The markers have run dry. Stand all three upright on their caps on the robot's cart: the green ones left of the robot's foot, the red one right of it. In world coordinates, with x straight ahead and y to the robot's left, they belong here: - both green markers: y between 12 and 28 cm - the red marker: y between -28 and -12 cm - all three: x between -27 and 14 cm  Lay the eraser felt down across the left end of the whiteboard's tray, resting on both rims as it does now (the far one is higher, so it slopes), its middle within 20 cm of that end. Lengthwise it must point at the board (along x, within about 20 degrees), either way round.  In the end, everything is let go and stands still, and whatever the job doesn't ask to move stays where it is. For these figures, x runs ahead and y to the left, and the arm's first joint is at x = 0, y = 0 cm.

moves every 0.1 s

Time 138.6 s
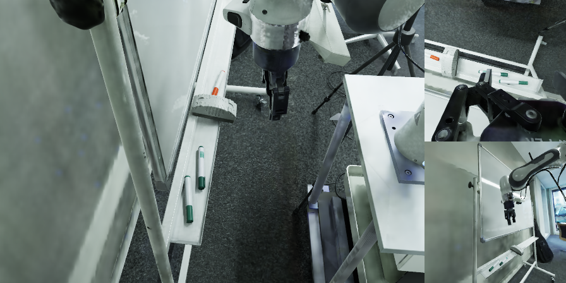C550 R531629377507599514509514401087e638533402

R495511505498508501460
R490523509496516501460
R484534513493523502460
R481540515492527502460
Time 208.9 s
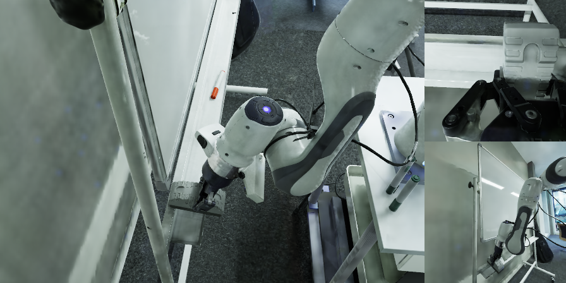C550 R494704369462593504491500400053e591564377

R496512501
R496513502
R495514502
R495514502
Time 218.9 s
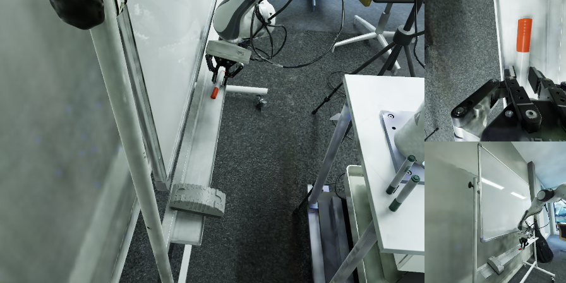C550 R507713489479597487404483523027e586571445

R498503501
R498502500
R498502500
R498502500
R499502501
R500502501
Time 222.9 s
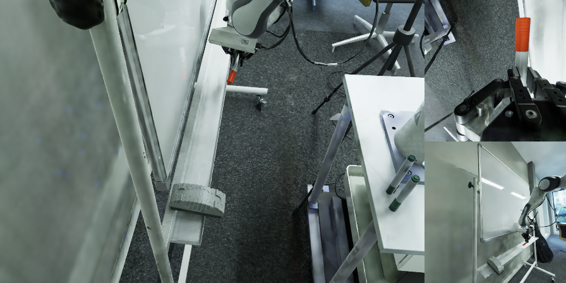C550 R523692489502599511407497538017e592554423

R546475490508513486490
R540477492507512488490
R540475490508512487490
R542474489509512487490
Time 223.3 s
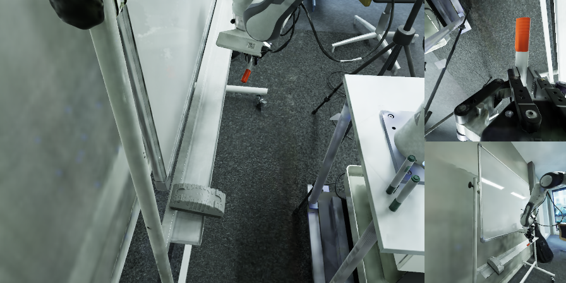C550 R535688487517597519412505548017e595551417

R537475490509511488490
R539475489509511488490
R541475488510512487490
R537476491509511488490
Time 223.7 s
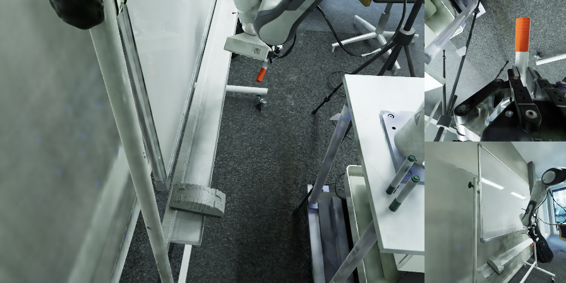C550 R547685485531591527419511557017e598548412

R538476490509511488490
R541475490510512488490
R537476492509510489490
R538476490510511488490
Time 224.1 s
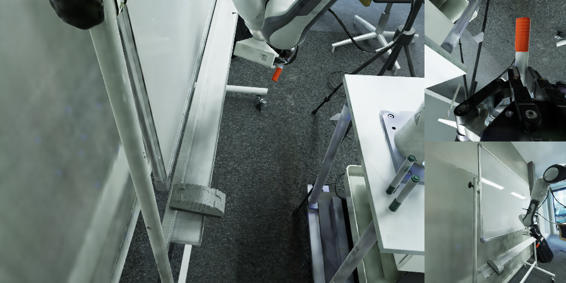C550 R559681482546583531427515567017e600547408

R540476489511511488490
R536477491510510489490
R537478490510510489490
R540477490511511488490
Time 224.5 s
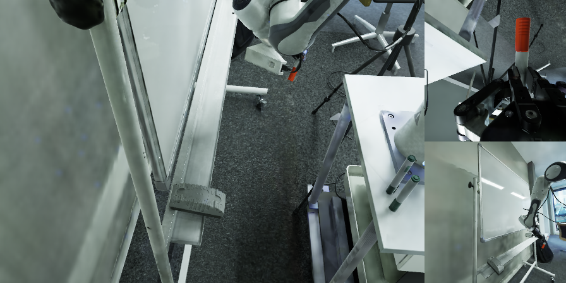C550 R571678480559573534436517575017e601546406

R536478492510510489490
R537478491511510489490
R539478490512511488490
R535479492511510489490
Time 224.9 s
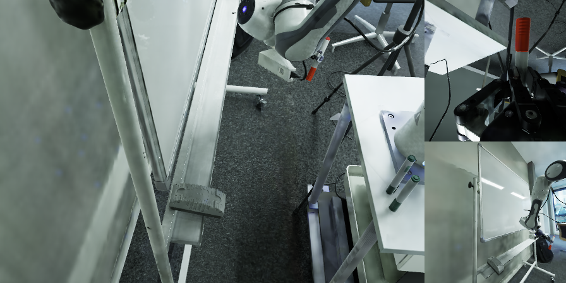C550 R584675476571562533447517583017e602546404

R537480491511510488490
R538480492512510487490
R535481494512509487490
R537482494513509487490
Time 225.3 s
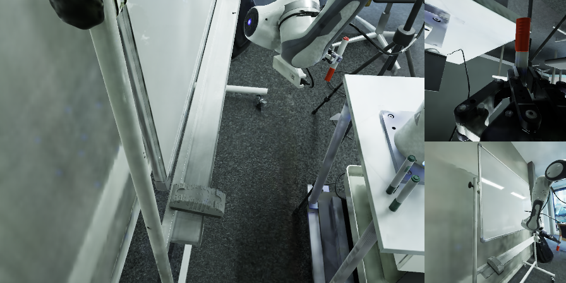C550 R597672473581550530457515589017e601546402

R538482494513509486490
R535483494512508487490
R536484493513509486490
R536484491513509486490
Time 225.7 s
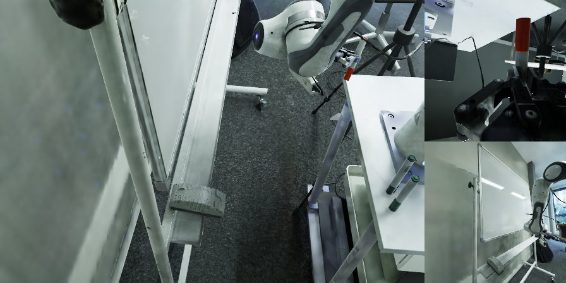C550 R609670470589536528467510594017e598548400

R534485491512509487490
R521488493509507491490
R514496494508507492490e480519483
R509502495508506493490e475525480
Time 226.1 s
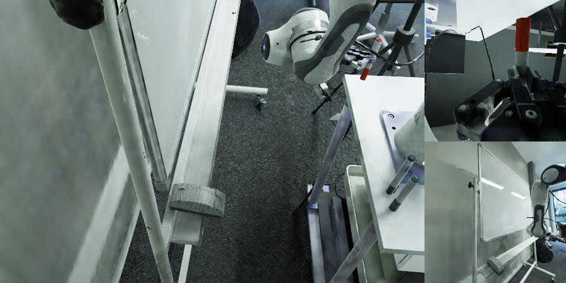C550 R619669468594526523474506597017e594552397

R507504496508506493490
R505505498507504493490
R501505500506503494490
R495506502505502496490e480526484
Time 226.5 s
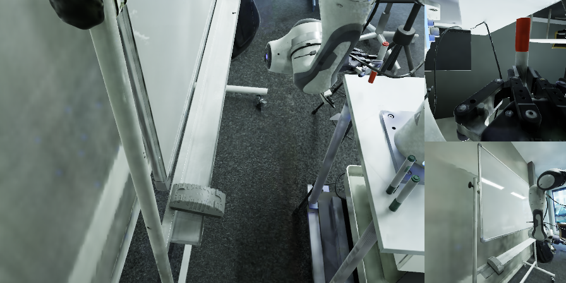C550 R624671466596518520479502598017e589558393

R491508503504502498490e482525485
R488509504503501499490
R487510505502500499490
R488510505502500499490
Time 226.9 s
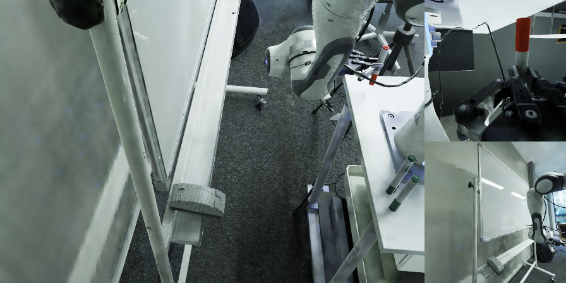C550 R624673466597516519481499598017e585563389

R488508505e487520489
R488506505e490516491
R487504505
R487502505
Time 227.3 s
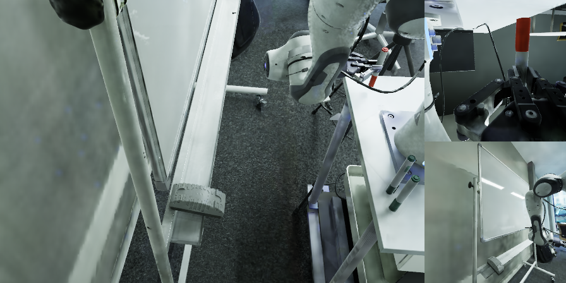C550 R624674466597514519481498598017e583567387

R487502505
R489501504
R493500502
R497499500
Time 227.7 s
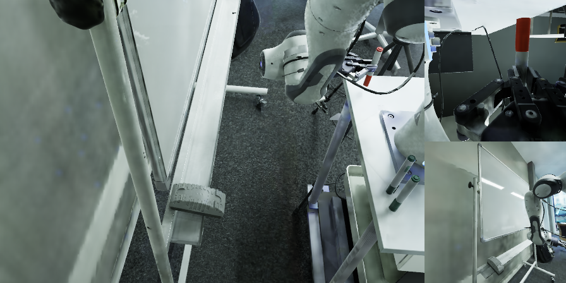C550 R621675467597516519481498598017e582568387

hold
R501498498
R502498498
R502498498
R502498498
R502498498
R501499498
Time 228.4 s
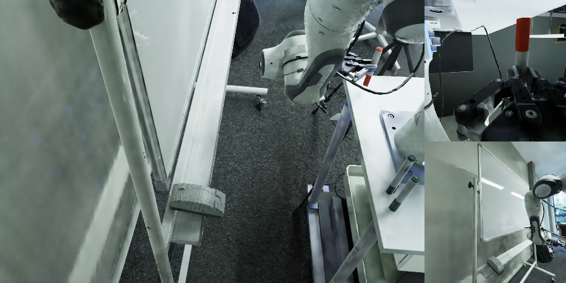C550 R621675467597516519481498598017e582568387

R501499499
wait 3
R501503499
R501506499
R501509499
R501512499
